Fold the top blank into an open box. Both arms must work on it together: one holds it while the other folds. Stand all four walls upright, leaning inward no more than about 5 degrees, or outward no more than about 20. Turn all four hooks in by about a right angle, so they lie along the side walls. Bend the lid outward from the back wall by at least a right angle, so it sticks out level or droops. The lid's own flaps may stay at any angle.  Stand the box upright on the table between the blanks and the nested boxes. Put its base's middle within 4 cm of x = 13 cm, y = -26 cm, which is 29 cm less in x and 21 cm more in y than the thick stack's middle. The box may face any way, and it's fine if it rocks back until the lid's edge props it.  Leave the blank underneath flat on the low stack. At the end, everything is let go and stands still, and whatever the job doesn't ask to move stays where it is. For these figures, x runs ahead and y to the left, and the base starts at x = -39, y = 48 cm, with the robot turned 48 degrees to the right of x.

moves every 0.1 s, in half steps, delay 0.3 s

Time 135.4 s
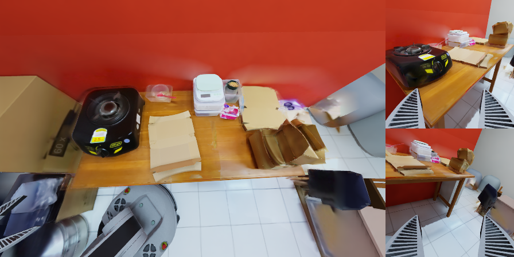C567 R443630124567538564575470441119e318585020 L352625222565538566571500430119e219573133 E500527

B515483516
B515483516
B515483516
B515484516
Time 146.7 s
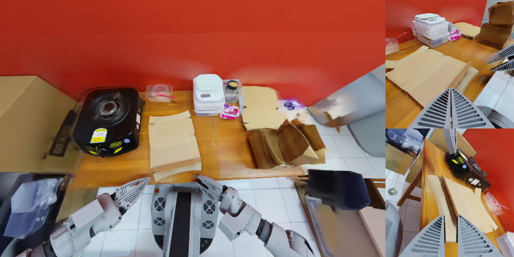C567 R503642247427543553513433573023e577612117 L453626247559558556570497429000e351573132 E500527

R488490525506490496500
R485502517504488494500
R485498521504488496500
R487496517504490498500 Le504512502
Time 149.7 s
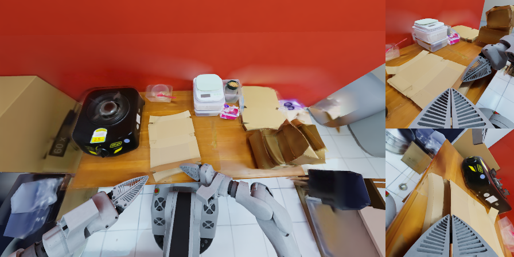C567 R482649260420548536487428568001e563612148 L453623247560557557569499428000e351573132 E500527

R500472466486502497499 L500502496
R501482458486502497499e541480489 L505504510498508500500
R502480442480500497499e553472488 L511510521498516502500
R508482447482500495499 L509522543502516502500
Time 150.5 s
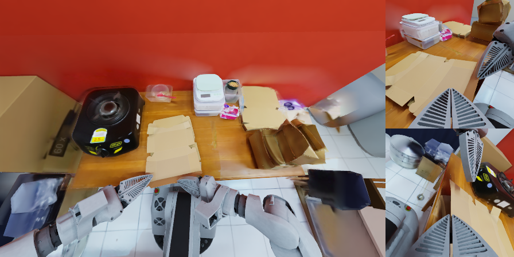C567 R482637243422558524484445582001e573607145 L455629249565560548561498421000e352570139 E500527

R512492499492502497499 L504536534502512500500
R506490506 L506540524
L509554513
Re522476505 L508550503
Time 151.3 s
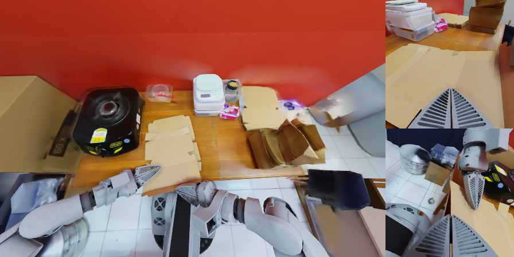C567 R482637237423562517483456588001e579601148 L458648259569559542552499415000e358579150 E500527

R497462508480500497499e502456554 L471482492500498498500
R497460508478500495499e504446560 L447470488
R505452520482502493499 L435474482500498500500
R505468518490504497499 L459490485
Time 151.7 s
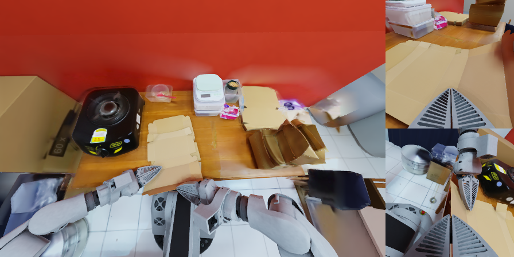C567 R482633237424564512482461590001e579598152 L457651258569559542552499415000e358579149 E500527

R501476510490504499499 L466486476e486482469
R500476504484502497499e507448538 L460470467498498498500e483476455
R501468508480502495499e503436548 L451470457
R512466523490504497499 L469500458
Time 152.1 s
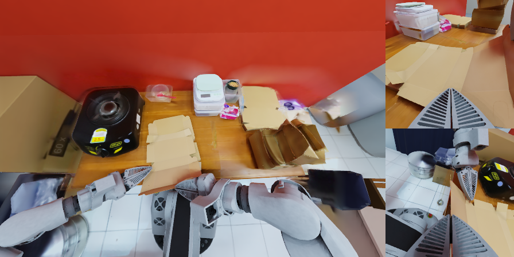C567 R482626239426567506481471594001e578591161 L448646257568559543554500416000e354573144 E500527

R507474518492504499499 L481500453496500502500
R505486508490502497499 L482488447e492506440
R504492506494502496499e513456515 L482494435496498500500e493520428
R504496506e524456506 L483504427494496496500
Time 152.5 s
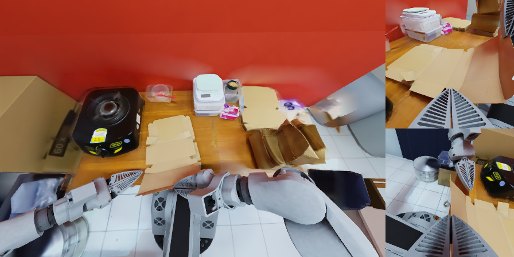C567 R481621239427569499481481596001e577584168 L440638252568558544555499416000e351567137 E500527

R513492515 L491496422
R511494513 L498492418494498498500
R508504505 L503486420
R506504504e522468497 L502498448
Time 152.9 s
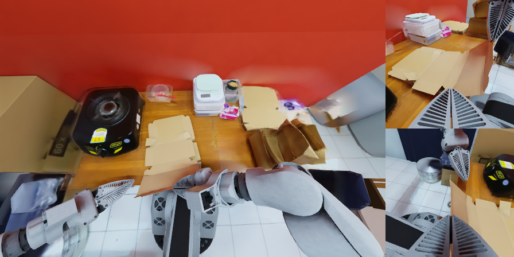C567 R480620238428569495480487597001e577579171 L436631244568557546556501417000e349568124 E500527

R504502504e522464499 L509498455496498500500
R509488513 L513486455
R502498504 L517484455500496498500
R502508498 L514492467
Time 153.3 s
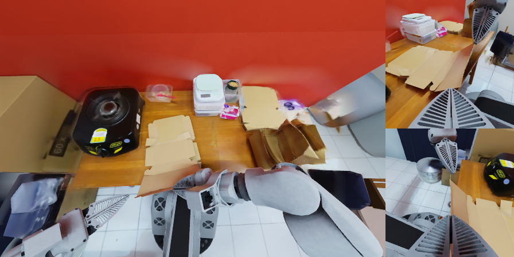C567 R481621239428570495481487597001e579576171 L435627230567558546557499418000e350570111 E500527

R502506498e514474499 L517496485
Re514470499 L522496497
R503490508 L522494501
L520496501
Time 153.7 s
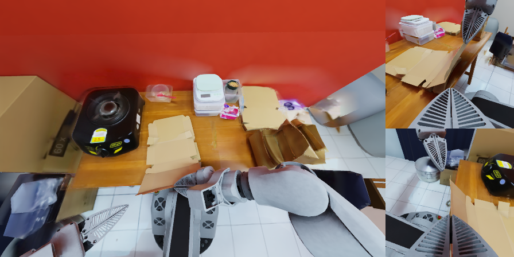C567 R481620239428570495481487597001e580573171 L438624223567557547558499419000e350572104 E500527

R500506496 L516496501
R500504498e510478499 L516498499500498500500
Re510474501 L514498499
R502490506 L514498499
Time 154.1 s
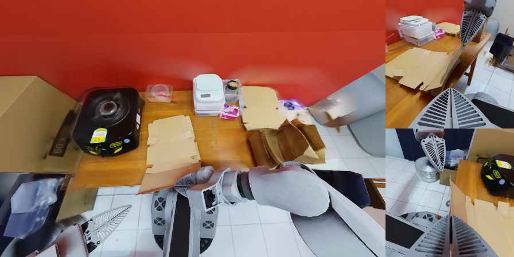C567 R482619240428570496481486597001e582571171 L441623224567557547559499419000e350572105 E500527

L514498501
R500504498 L510498499
R498504498 L506500500
R498502498
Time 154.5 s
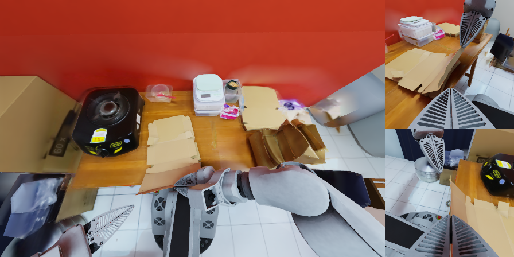C567 R482619240428570496481486597001e583568171 L443623224566557548559499420000e350573106 E500527

Re504488500
hold
R502496504
hold
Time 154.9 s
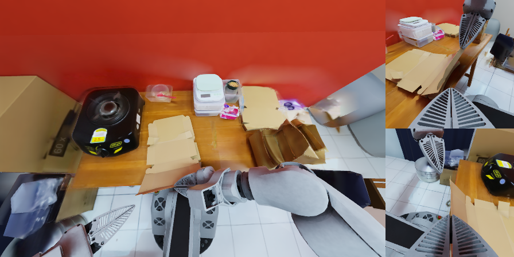C567 R482620240428570496481486597001e583567171 L444622224566557548559499420000e350573107 E500527

hold
hold
hold
hold
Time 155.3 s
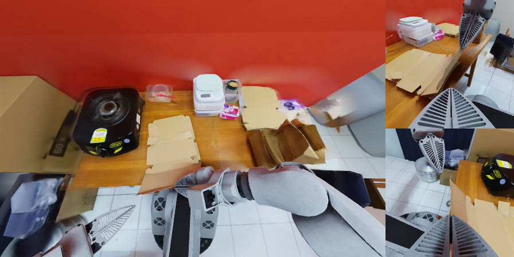C567 R482620240428570496481486597001e583566171 L445623224566557548559499420000e350573107 E500527

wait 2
L506500530
L512500557500502500500
L503492552
L497482546
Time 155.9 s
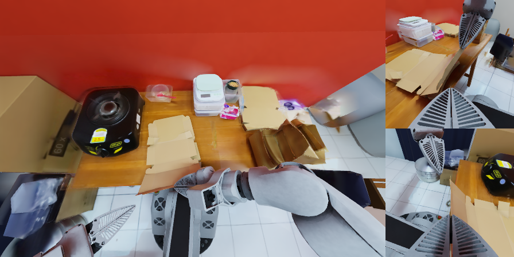C567 R482620240428570496481486597001e583566171 L445623224567557548559498419000e350572108 E500527

L497486542
Re504484502 L503484548
Re506480502 L513480545
R500492506 L514478533
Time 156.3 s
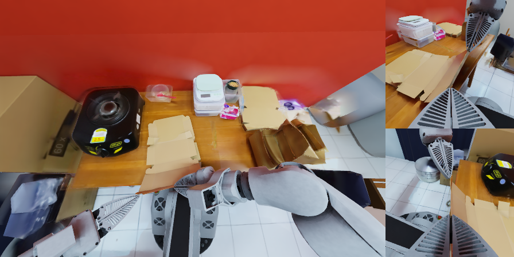C567 R482620240428570496481486597001e583566171 L447624231567558547559498419000e349570117 E500527

L510480525
R500504498 L478498503
R500504498 L447510488e501524456
L434526474e502526442
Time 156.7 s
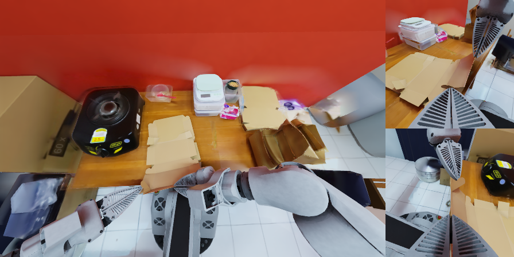C567 R482619240428570496481486597001e584564171 L449622238567558547559498419000e349567125 E500527

L453544489
Re504482502 L472558506
Re504480500 L479558517
R502492506 L477554522
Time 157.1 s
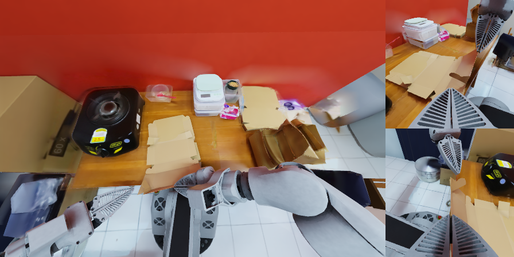C567 R482620240428570496481486597001e584564171 L440623237567558548558500419000e349569120 E500527

L498550496
R502504498 L518544471
R500504498 L520530471
R500504498 L536508498
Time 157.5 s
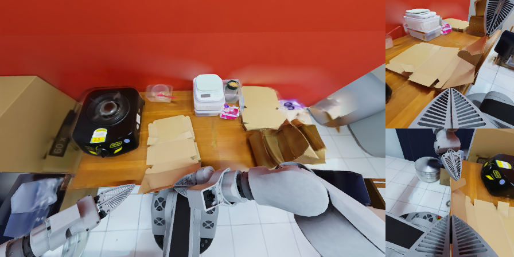C567 R482619240428570496481486597001e584562171 L436635239567558547559498419000e350571120 E500527

L554490522
Re502484502 L537460542
Re502484502 L508440558
R500492504 L495452548
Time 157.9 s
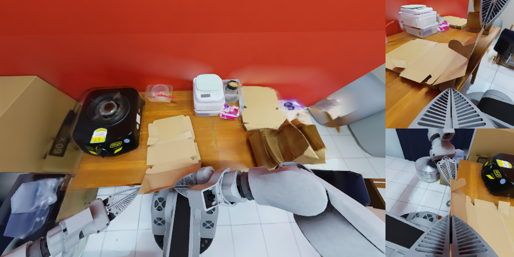C567 R482620240428570496481486597001e585561171 L442641236567558547559497419000e350573119 E500527

L509462540
R500504498 L524468536
R500504498 L522470533
L514474525
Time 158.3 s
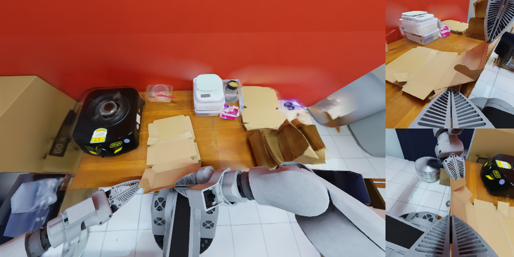C567 R482619240428570496481486597001e585560171 L446633244567557547558498419000e351571128 E500527

L479500515e502512498
L449520509e499512482
Re502486502 L432530509
Re502484502 L458524501
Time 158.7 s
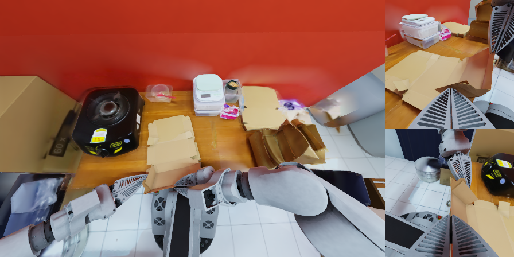C567 R482620240428570496481486597001e585560171 L450630248567558547559498419000e351571134 E500527

R500492506 L472532506
L477544510
L473554514
R502504498 L473548516
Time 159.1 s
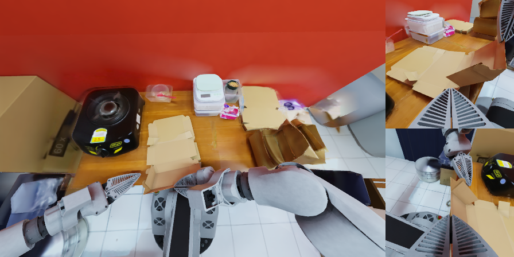C567 R482620240428570496481486597001e585558171 L439634250567558547559499419000e351572131 E500527

L490546503
L509550487
L542530493
L563504508
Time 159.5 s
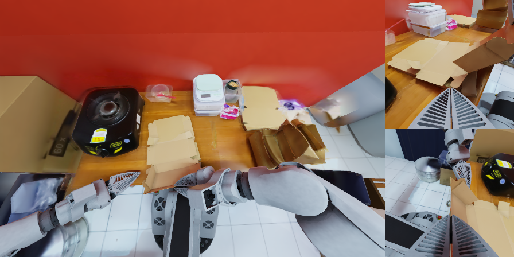C567 R482620240428570496481486597001e585558171 L435645252566558547559498419000e352575132 E500527

L547484517
Re502488502 L520458527
Re502486502 L504440534
R498494504 L504454524
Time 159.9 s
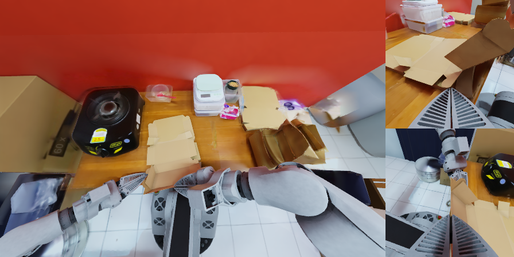C567 R482620240428570496481486597001e585557171 L442651251567558547559498419000e353579134 E500527

L515468521
L532476522
L534476526
L530480522
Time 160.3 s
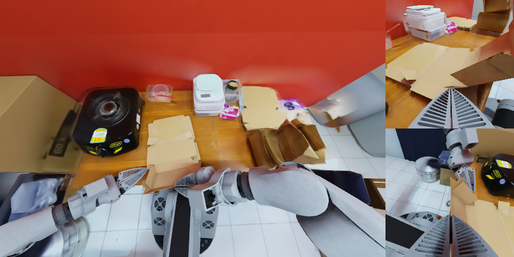C567 R482620240428570496481486597001e585556171 L443643256566557548559499419000e354578137 E500527

L498468504502510504500
L469450490503518508500
L462460495503514508500
L481458489505510508500
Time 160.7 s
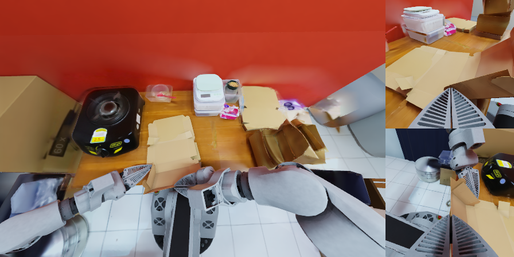C567 R482620240428570496481486597001e585556172 L449640259567558546558498418000e355578143 E500527

L500452476504510506500
Re500488500 L508446465502512506500e493480490
Re500486500 L507454461500512506500e495486492
R500494504 L513450461501514508524
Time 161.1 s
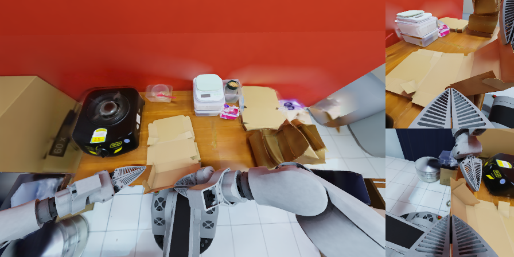C567 R482620240428570496481486597001e585556172 L445633257568560541551501414000e353572143 E500527

L521448458501516508524
L523438460503516508518
L516454475502510506500e500498506
L520460473502512506500e503504512
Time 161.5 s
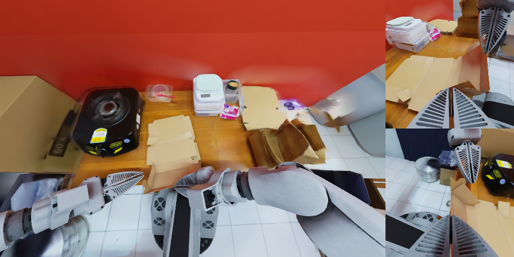C567 R482620240428570496481486597001e586554172 L448622249569563535542505409012e352567142 E500527

L534456462503516508500
L532456466505516508500
L534482464505518510500
L543510453503522510500e508506524
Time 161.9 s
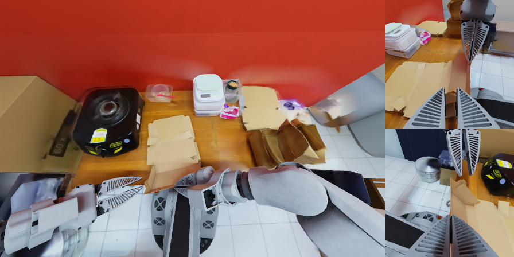C567 R482620240428570496481486597001e586554172 L451614243569566530535507406022e352564143 E500527

L528508470502516506500e507514518
L534518498
L545540513
L535526514
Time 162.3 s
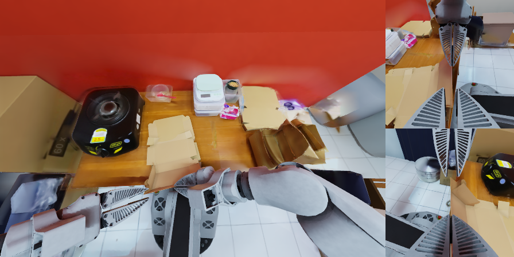C567 R482620240428570496481486597001e586554172 L459612234568570522520510403022e353562148 E500527

Re500488502 L529514512
Re500488502 L529524514
R498494504 L525520510
R500498500 L515506509
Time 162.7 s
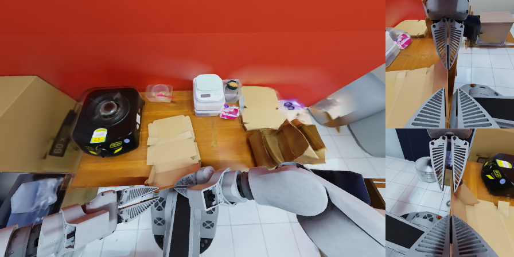C567 R482620240428570496481487597001e586554172 L465618234568570520519510402022e355567152 E500527

L505500508502498500477
L500500504502498502477
L500500500500500500493
hold
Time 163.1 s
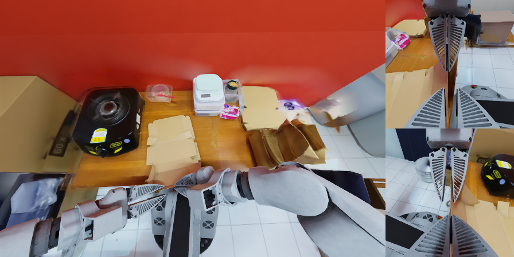C567 R482619240428570496481486597001e586553172 L469621236568570521519511402014e357569155 E500527

hold
hold
R500500502500500500520
R500500502500500500520
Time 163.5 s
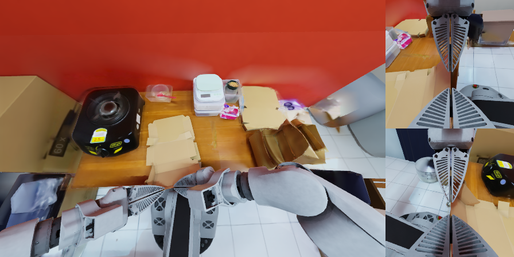C567 R481620240428569496481486597001e586553172 L469621236568570522520511403001e357570155 E500527

R502500502500500500515
hold
hold
hold
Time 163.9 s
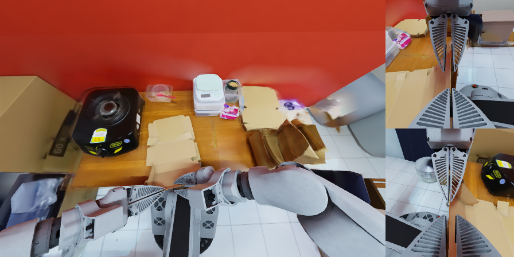C567 R482620240428569496481486597018e586553172 L469621236568570521519511402001e357570155 E500527

hold
R518480501
R538460501
R550448503496514504500
R550446501495528508500
R551468477493532509481 L502500502500506502499
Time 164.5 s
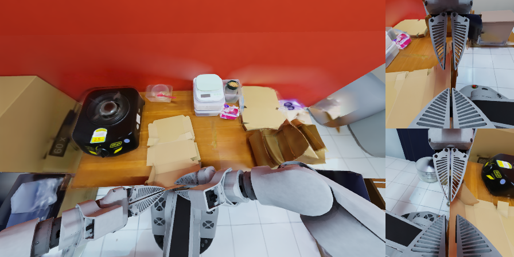C567 R484618240428570495481487597019e587552170 L469621236568570521519511402001e357570155 E500527

R549490453493530509481 L504500504500514500499
R543502451494524506495 L506494506502514500499
R548516463494520504500 L509494509502518500499
R552528470494518504500 L513496509500526500499
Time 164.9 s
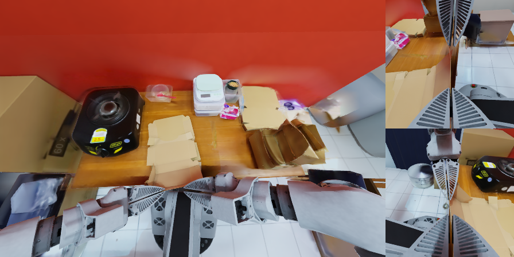C567 R492610237425566505497490599003e595550160 L469622236568570518516510402001e357569156 E500527

R535522484496512502500 L509492511502518500499
R531522484496510502500 L509486513504512498499e505474522
R533524482498510502500 L508494505502512500499e505472522
R537528481496510502500 L501490512502510500499
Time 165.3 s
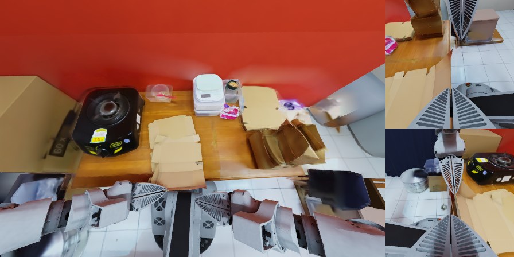C567 R501612230423563512510493599000e602553144 L471622236570571509502510401001e360568162 E500527

R521516487498506502500 L501490508502506500499
R512518497498508502500 L502498504
R506522504498510502500 Le498476504
R506522504496510502500 Le496470504
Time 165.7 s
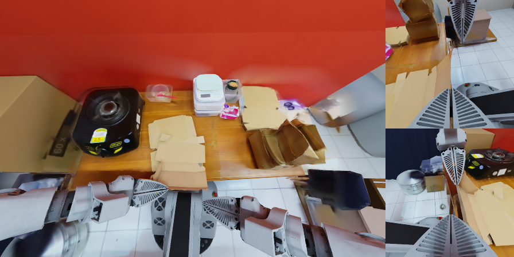C567 R506616227423562516516495599000e604555137 L472621237571570504495511401001e361565165 E500527

R502518502496508502500 L495492508
R502516502496508502500
R504516500496506502500 L502504498
R504518500496506502500
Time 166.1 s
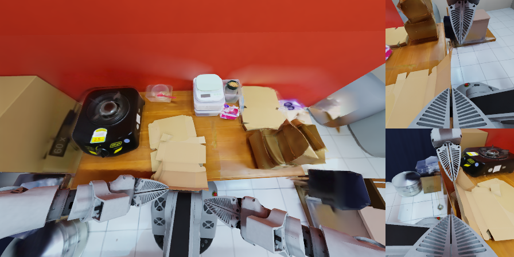C567 R508619228423561520523496597000e604556134 L472621237571570503494511401001e361562166 E500527

R504516500496508502500 Le496476502
R504512502498506500500 Le496474502
R502508498 L496492506
R500508496
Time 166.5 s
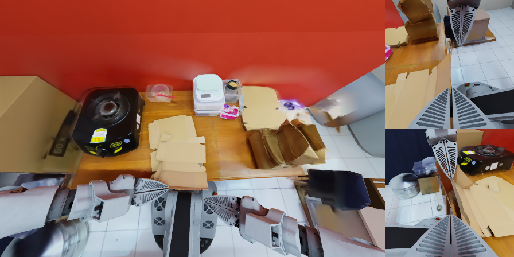C567 R509622229424560523527498596000e604557133 L473622237571570503494510401001e361561166 E500527

R502508496 L502502496
R502506496
R502506496
R502506496
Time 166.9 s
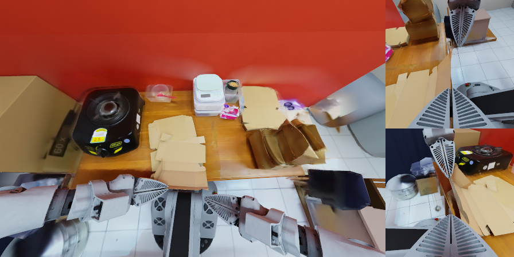C567 R509622229424560524529498596000e604557132 L472621238571570504494511401001e360559166 E500527

R500504498
hold
hold
hold
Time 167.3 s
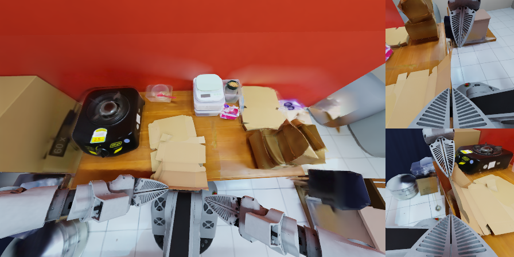C567 R509623229424560524529498596000e604557132 L472621238571570504494511401001e360558166 E500527

hold
R502498524
R503496548
R500492556
R492488555
R477486546
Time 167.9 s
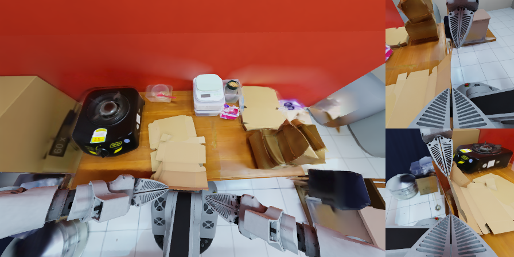C567 R510623231424561524529499596000e604557135 L472621237571570503494511401001e360558166 E500527

R463484541
R468486526 Le500486502
R479492513 Le500484502
R520502499500506502500 L496494506
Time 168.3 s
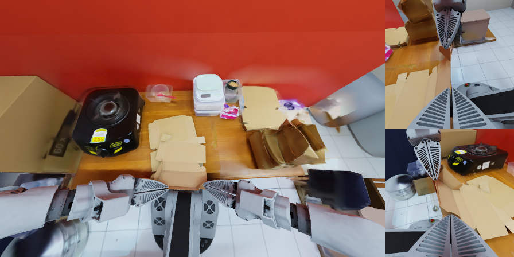C567 R507622241424561524529499596000e602556144 L472621237571570503494511401001e360558166 E500527

R553512490502510504500
R569518485502514504500
R554538496502512504500
R539554511502512502500
